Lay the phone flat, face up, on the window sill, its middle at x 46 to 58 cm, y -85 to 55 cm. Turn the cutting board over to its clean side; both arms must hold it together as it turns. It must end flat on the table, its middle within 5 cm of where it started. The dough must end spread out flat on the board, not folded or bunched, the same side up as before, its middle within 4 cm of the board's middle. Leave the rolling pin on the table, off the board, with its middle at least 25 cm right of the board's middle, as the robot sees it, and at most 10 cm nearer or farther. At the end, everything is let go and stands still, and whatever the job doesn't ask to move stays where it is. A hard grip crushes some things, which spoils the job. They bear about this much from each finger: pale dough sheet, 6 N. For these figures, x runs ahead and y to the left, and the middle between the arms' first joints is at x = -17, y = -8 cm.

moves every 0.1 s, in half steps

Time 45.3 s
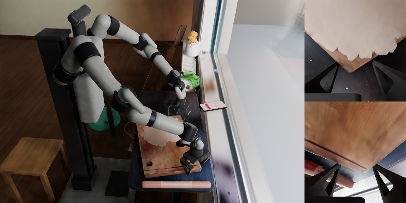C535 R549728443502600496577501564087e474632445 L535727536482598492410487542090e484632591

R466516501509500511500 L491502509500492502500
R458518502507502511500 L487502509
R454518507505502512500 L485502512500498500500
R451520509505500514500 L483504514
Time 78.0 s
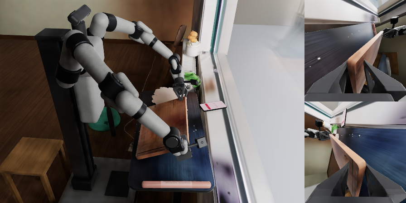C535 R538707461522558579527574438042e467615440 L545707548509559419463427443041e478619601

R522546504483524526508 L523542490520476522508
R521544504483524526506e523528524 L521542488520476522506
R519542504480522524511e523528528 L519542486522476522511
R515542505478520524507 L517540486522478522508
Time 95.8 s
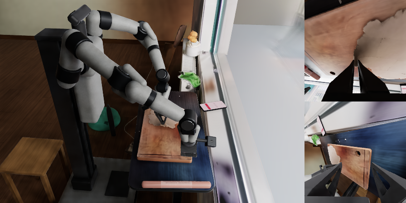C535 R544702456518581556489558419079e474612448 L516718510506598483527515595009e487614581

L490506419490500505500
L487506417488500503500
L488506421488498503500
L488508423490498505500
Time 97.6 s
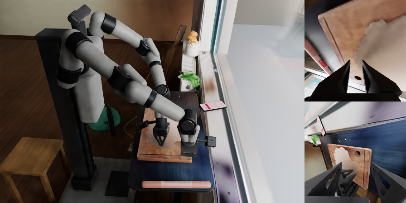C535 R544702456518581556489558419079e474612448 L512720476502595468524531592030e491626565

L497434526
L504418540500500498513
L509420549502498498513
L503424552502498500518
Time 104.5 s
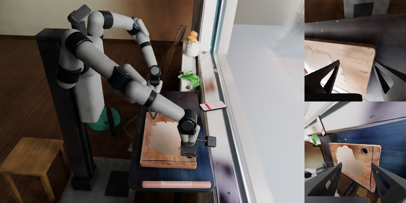C535 R544702456518581556489558419079e474612448 L503725536498595468506532594089e476612601

L506480443490504501500
L503488455490502501500
L503488466492502501500
L504486463492502499500
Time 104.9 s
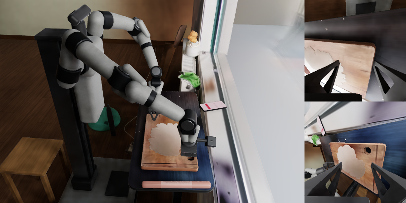C535 R544702456518581556489558419079e474612448 L504725534497594467506533594089e477613599

L506484461492502499500
L506482461492502499500
L504482461492500499500
L504482463492500499500
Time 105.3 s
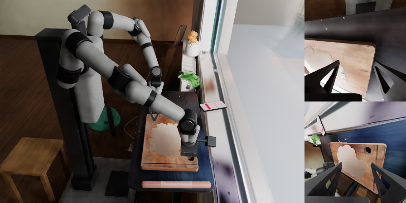C535 R544702456518581556489558419079e474612448 L505725533497594467506533594089e477613599

L502480464492502499500
L502480464490502499500
L500500500500500500500
hold
L500498498
L500496496
L500496496
L498498496
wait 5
L493474509
L488450521
L491414527
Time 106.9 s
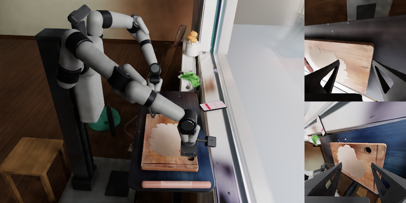C535 R544702456518581556489558419079e474612448 L503717534497594465507535594089e475608601

L495394533
L501430526
L504480520
L497508512
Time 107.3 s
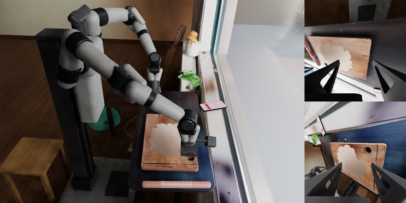C535 R544702456518581556489558419079e474612448 L503705536499594465507535593089e469599604

L495508513
L497508512
L497508510
L497506508
L498504504
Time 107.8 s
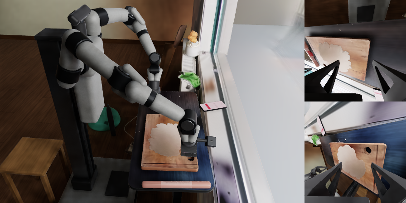C535 R544702456518581556489558419079e474612448 L503706537498594466506534594089e469599604

hold
hold
hold
hold
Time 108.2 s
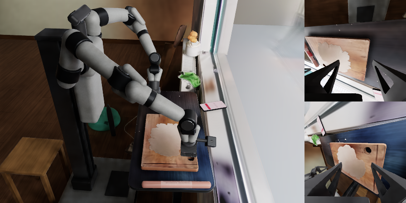C535 R544702456518581556489558419079e474612448 L503706537498594466506534594089e469599604

hold
hold
hold
hold
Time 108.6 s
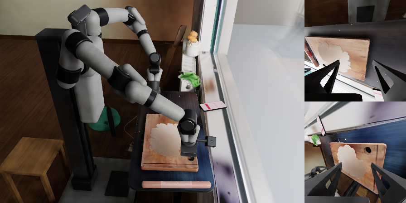C535 R544702456518581556489558419079e474612448 L503706537498594466506534594089e469599604

hold
hold
hold
hold
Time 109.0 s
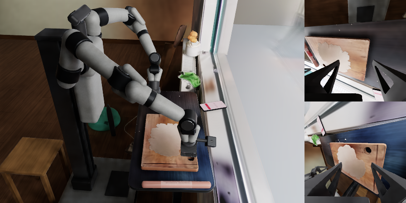C535 R544702456518581556489558419079e474612448 L503706537498594466506534594089e469599604

hold
hold
hold
hold
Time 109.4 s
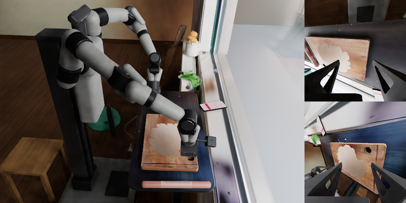C535 R544702456518581556489558419079e474612448 L503706537498594466506534594089e469599604

done
